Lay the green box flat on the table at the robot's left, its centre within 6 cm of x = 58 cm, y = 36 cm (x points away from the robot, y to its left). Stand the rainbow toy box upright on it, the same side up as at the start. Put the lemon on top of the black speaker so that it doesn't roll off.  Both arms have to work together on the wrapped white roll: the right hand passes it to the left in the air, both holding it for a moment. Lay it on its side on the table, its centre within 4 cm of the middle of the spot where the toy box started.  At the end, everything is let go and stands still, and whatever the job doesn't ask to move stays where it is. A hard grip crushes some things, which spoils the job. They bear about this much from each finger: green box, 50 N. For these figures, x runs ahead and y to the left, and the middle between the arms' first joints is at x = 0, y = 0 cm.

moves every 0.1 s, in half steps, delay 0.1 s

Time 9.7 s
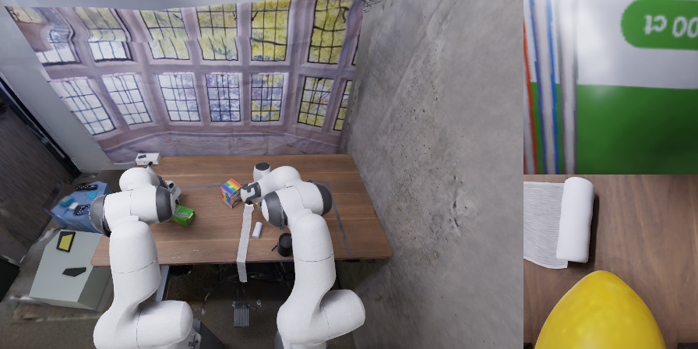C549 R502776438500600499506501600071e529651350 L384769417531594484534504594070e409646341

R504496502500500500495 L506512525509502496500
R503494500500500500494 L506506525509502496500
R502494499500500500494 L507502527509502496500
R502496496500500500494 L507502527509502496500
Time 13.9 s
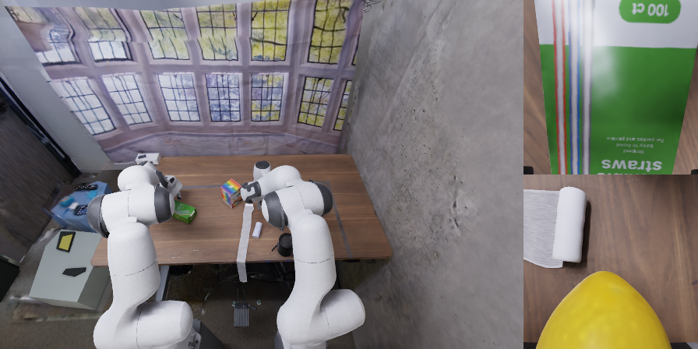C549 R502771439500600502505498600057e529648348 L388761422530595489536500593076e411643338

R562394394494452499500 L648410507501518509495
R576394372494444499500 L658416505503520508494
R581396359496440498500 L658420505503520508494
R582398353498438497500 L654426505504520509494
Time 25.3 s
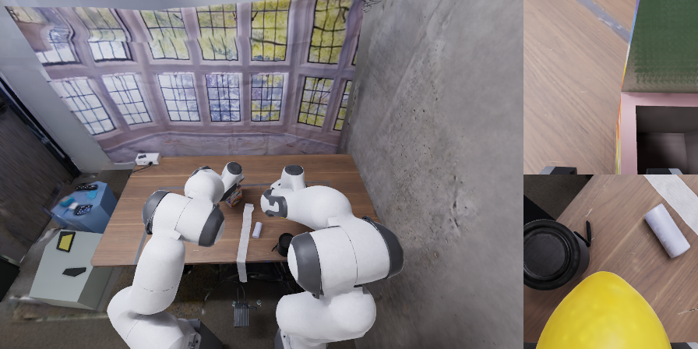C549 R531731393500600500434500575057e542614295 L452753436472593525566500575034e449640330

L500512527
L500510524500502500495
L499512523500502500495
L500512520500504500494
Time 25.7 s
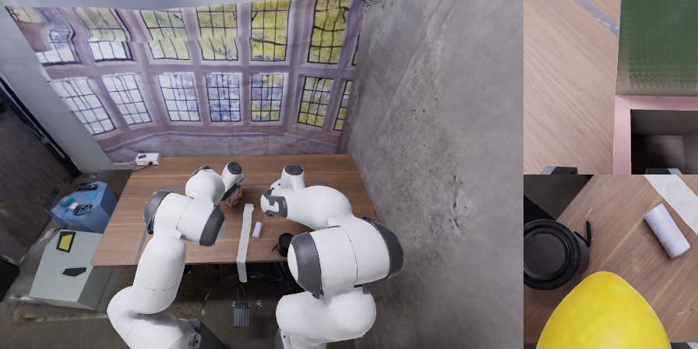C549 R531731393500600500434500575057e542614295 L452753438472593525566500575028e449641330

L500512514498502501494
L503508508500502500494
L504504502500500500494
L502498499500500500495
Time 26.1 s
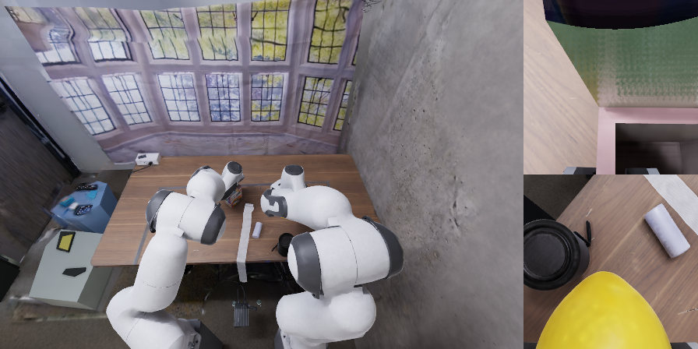C549 R531731393500600500434500575057e542614295 L452755440472593525567500574015e449643332

L500496497500500500494
L500494497500500500495
L500494497500500500495
L500494497500500500495
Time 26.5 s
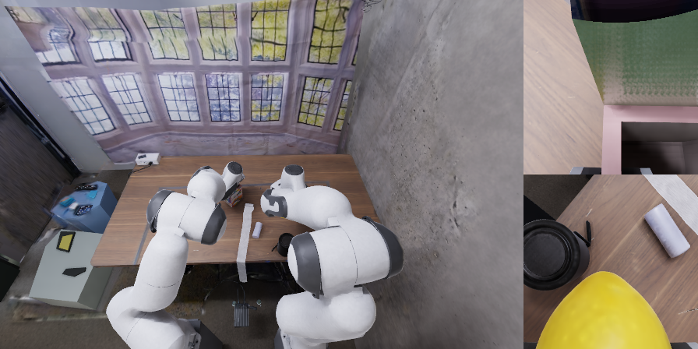C549 R531731393500600500434500575057e542614295 L452756440472593525567500574007e450643333

L499494496500500500507
L499494496
L499494496
L499494496
L499494496
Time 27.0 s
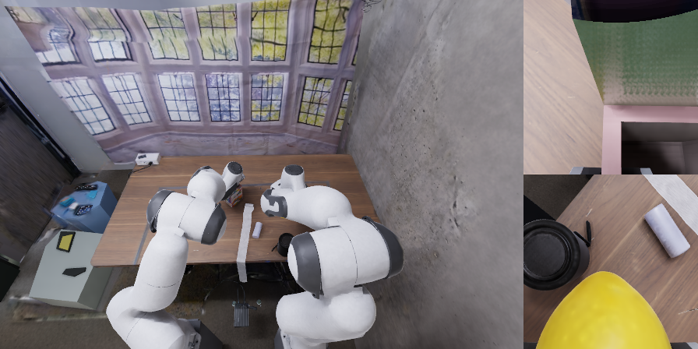C549 R531731393500600500434500575057e542614295 L452756440472593525567500574007e449643333

L499494496
L499494496
L499494496
L499494496
L499496496
L499498496
L499500496
L499500496
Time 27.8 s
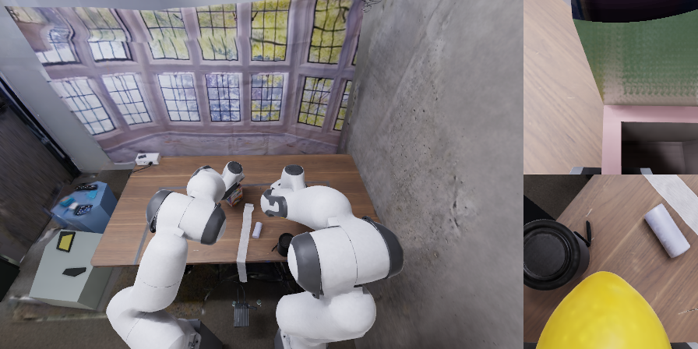C549 R531731393500600500434500575057e542614295 L452755440472593525567500574007e449643332

hold
hold
hold
hold
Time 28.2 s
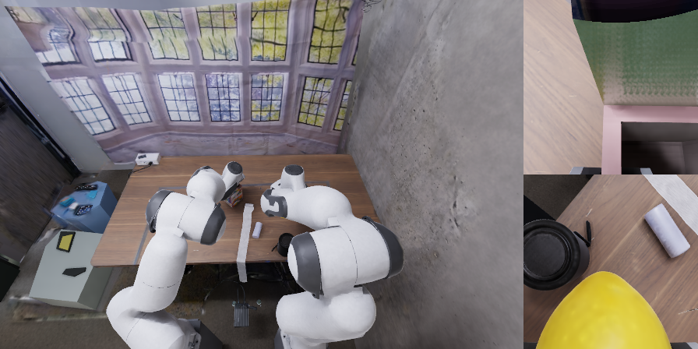C549 R531731393500600500434500575057e542614295 L452755440472593525567500574007e449642332

hold
R500508480 L493472500
R501518460 L486444498
R500526438 L459422488500496500500
R502530420 L435410475500492500500
R502528410 L395414457500486500500
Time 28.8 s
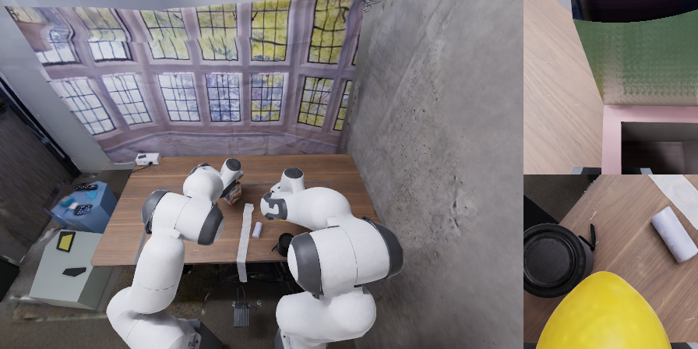C549 R530734389500600499433501575057e542614295 L449748440472593525566500575007e447639330

R503522404 L364424445498482501500
R502518407 L346432436498482501500
R503518412 L339436433498482501500
R503522432 L340440435500484500500
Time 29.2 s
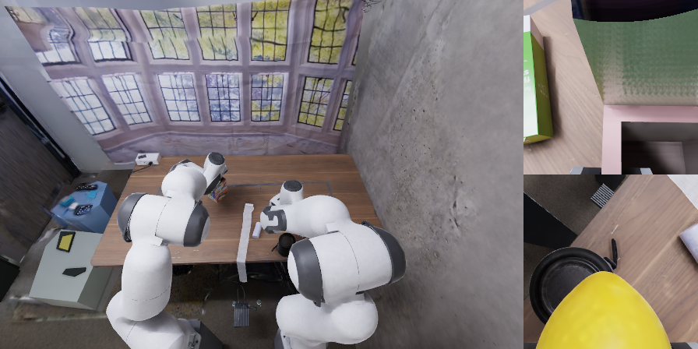C549 R531741379501600498433502574057e542613292 L430737433469593522559500581007e439630322

R503526449 L341442437500484500500
R503526466 L341450437500482500500
R501528477 L341458439501480502500
R498526484 L349478443501480502500
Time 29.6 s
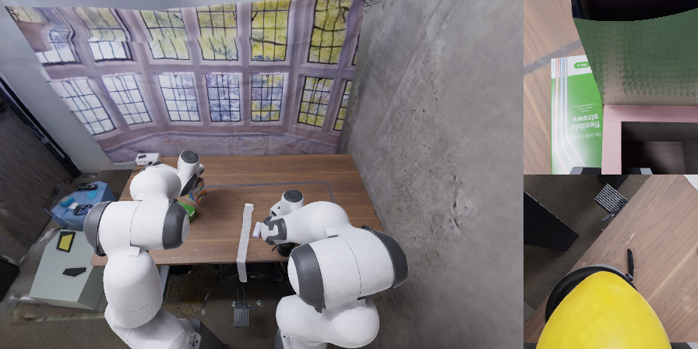C549 R531745372501600500433501574057e542613290 L404729424468593518550500587007e429623314

R497528490 L357496448501482502500
R499528491 L390518463501486502500
R497528492 L419532479504490502500
R499522491 L459544498505496504500
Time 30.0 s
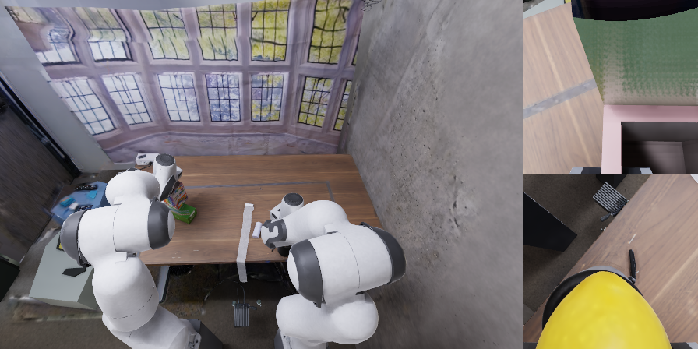C549 R531748372501600501433500574057e542614292 L383729414467593513540501592007e423621311

R500516493 L481550511505500504500
R500510493 L492548520503502505500
R500506493 L493546525503502505500
R500504493 L491540526503500505500
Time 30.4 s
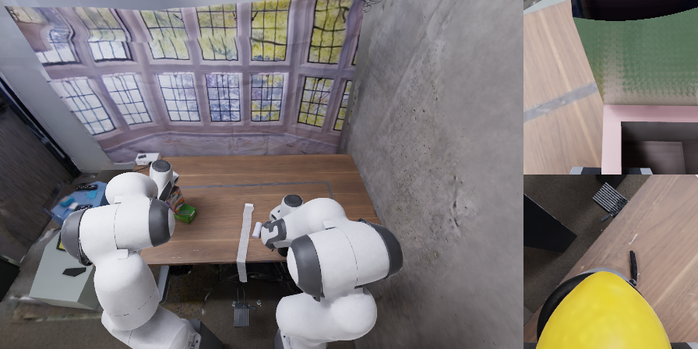C549 R531750372501600500433500574057e542614294 L380734412467593513539501592007e422622313

R500504493 L491538526
R500504493498502501521 L491536526506498501500
R501504494498502501521 L491534526506498501500
R499502496498500501513 L493528525506498501500
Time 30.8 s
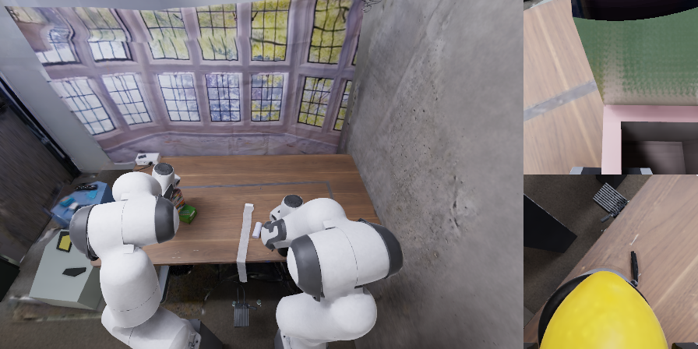C549 R531750371501600500433500574072e542614294 L380738412466593513540502592007e423623316

L492522523506498501500
R500476500 L493516525506498501500
R500450500 L495512523506498501500
R498426504 L495512523506498501500
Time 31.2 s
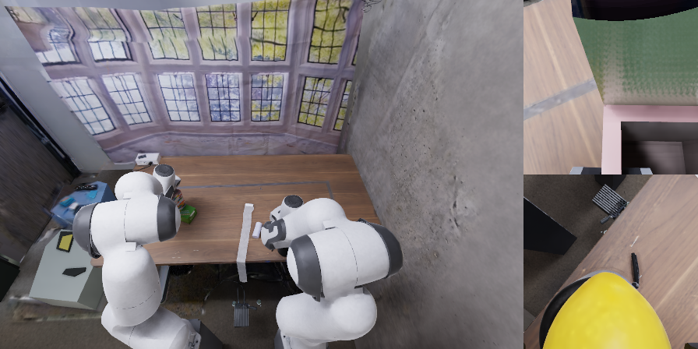C549 R531750371500600500434500575077e542614293 L380740412466593513540502591007e424624317

R496402508 L494512522506498501500
R475404537495486506500 L492510520504496502529
R455416561488476514500 L493508517503496500529
R436444590477462524495 L496504515501498502519
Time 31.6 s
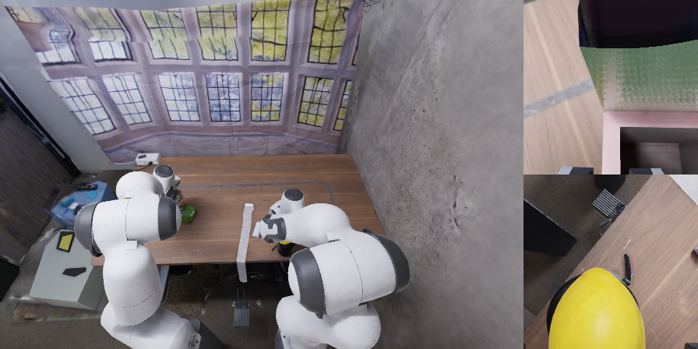C549 R529741373499600498433500574077e542613288 L380741414466593515540500592027e424625318

R429472610468454528495 L499506508
R424516628459450529500 L510480497
R423554639454448528500 L520452490
R420594646453450524500 L528424485
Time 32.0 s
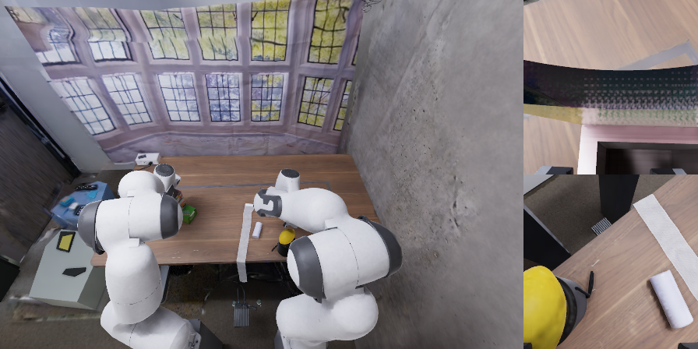C549 R518735385488598485419499558071e541615298 L379741416466593516539499592037e424625319

R420616649454452521500 L534400476
R427620636458458517500 L533372471
R434610624462462515500 L529354472
R452580598470468509500 L506352481
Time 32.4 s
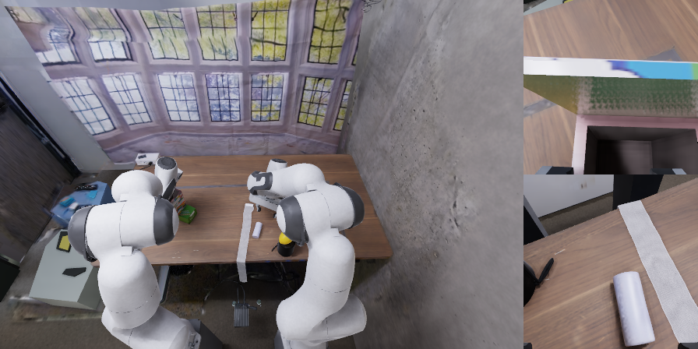C549 R506751402483591462408500539071e538629330 L384730417465592516539499592037e423622313

R469550581477472506500 L486358490
R489516557487480502500 L444402508
R504490539493484497500 L415444522495504503500
R513476525498488494500 L394484534494502502500
